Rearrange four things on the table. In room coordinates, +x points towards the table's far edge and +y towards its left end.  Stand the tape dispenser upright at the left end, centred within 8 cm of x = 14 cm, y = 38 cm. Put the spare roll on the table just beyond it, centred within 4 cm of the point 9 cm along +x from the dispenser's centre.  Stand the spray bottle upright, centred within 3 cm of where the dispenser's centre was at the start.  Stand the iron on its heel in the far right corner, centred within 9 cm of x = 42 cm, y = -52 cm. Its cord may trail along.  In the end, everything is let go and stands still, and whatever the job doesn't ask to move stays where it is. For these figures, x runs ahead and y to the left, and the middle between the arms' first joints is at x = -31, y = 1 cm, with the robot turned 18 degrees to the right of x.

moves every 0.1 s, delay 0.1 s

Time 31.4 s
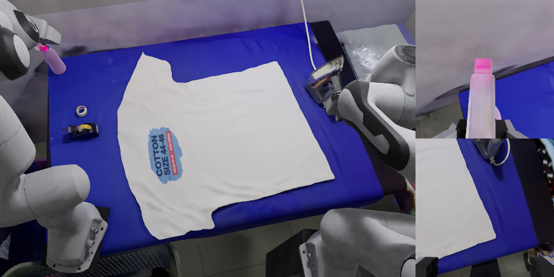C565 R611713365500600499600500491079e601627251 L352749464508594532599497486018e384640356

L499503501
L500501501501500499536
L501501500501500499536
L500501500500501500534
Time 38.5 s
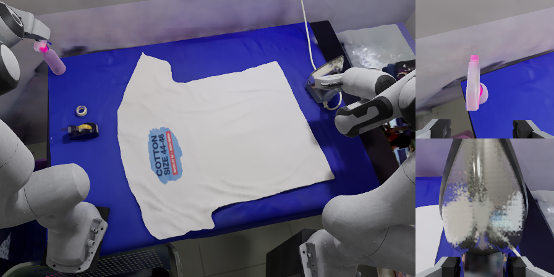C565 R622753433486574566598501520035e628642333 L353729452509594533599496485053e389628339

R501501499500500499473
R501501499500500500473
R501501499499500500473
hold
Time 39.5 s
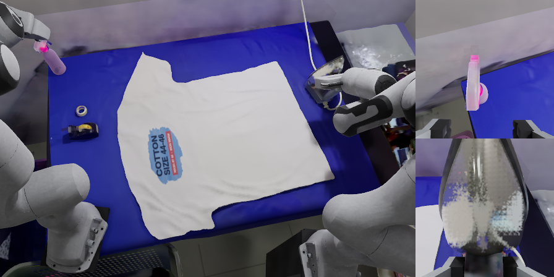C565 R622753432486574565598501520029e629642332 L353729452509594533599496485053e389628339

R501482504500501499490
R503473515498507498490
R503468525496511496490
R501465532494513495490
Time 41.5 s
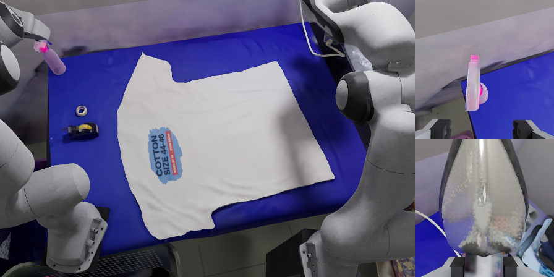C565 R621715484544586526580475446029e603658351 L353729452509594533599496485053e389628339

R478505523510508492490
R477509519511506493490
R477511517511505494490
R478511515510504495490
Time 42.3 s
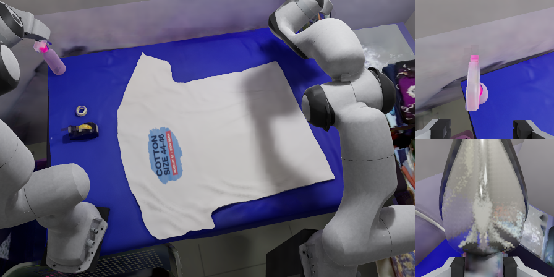C565 R602731496558572537569480430029e591678360 L353729452509594533599496485053e389628339

R477516508506497503490
R479517507506497504490
R480517505505497505490
R480516505505496506490
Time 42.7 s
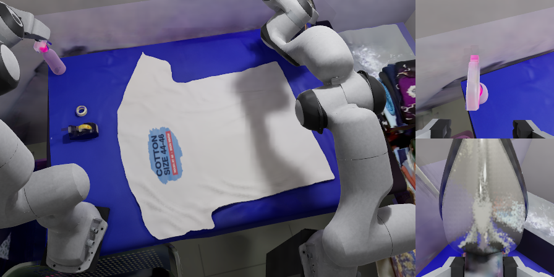C565 R592741498554572544572488432029e588683361 L353729452509594533599496485053e389628339

R483513504505496506490
R488507503504497505490
R491503503503498504490
R492501503503498503490
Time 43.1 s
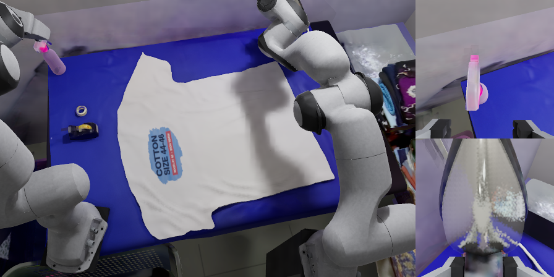C565 R586749498546574549576496435029e588685361 L353729452509594533599496485053e389628339

R493501503503498503490
R496499503502499502490
R497497503
R498496504
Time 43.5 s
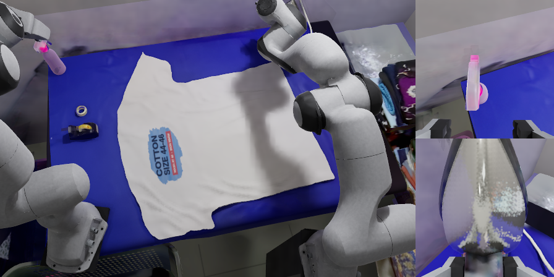C565 R583753498542575551578499437029e588685361 L353729452509594533599496485053e389628339

R497496504
R498499503
R498502502
R499502501
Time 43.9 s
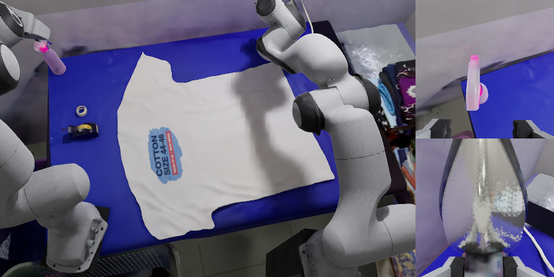C565 R583753499542575551578499437029e587687361 L353729452509594533599496485053e389628339

R499502501
R499502501
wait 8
R500501500501500500529
R500501500501500500529
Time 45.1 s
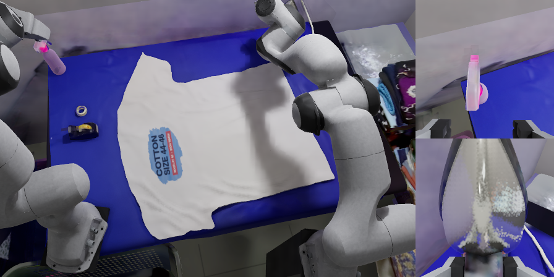C565 R582753499542575551577500437029e587687362 L353729452509594533599496485053e389628339

R499501500500500500527
R499496500500500500507
R496489496
R493487490
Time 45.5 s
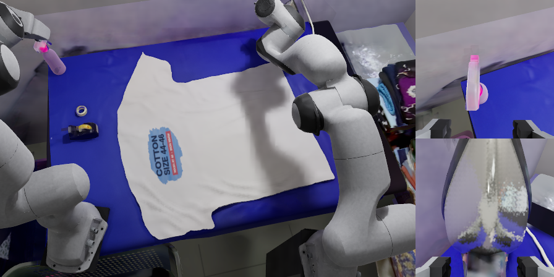C565 R582753499542574552578499437056e587686361 L353729452509594533599496485053e389628339

R486476482
R482470477
R481469475
R483473476
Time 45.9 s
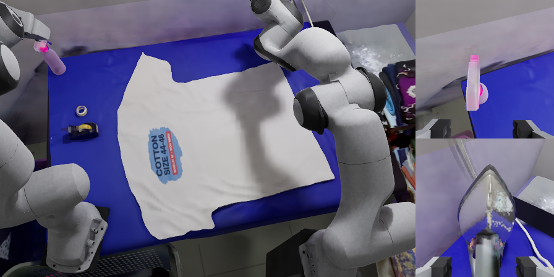C565 R576743492542575552578500437055e584674357 L353729452509594533599496485053e389628339

R491484484
R496491491
R500498498
hold
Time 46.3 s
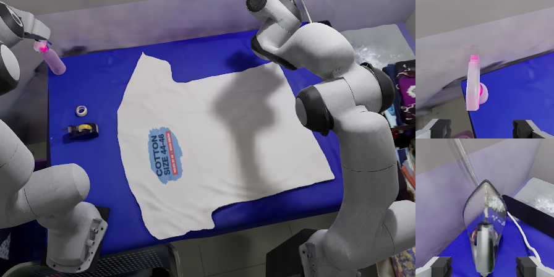C565 R572737487542575551578499437055e583665352 L353729452509594533599496485053e389628339

hold
hold
hold
hold
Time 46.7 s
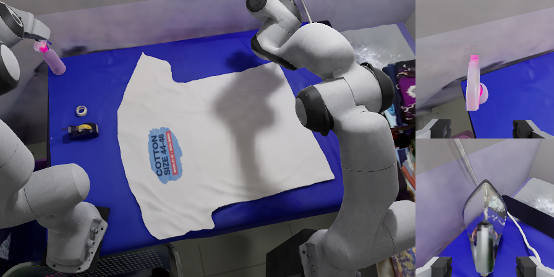C565 R572737487542575551578499437055e583665352 L353729452509594533599496485053e389628339

hold
hold
hold
hold
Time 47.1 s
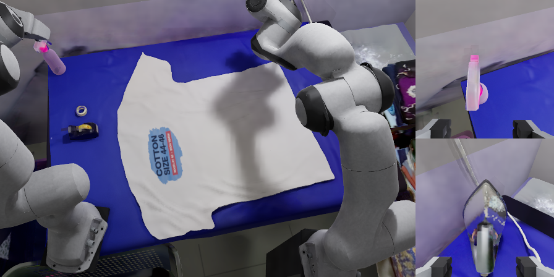C565 R572737487542574551578499437055e583665352 L353729452509594533599496485053e389628339

hold
hold
hold
hold
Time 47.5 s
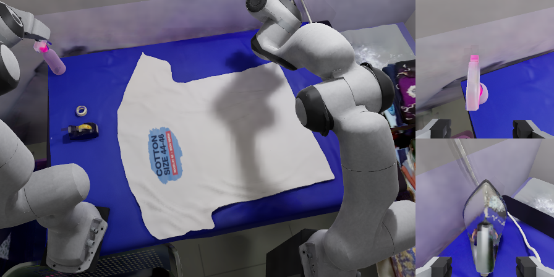C565 R572737487542574552578499437055e583665352 L353729452509594533599496485053e389628339

done
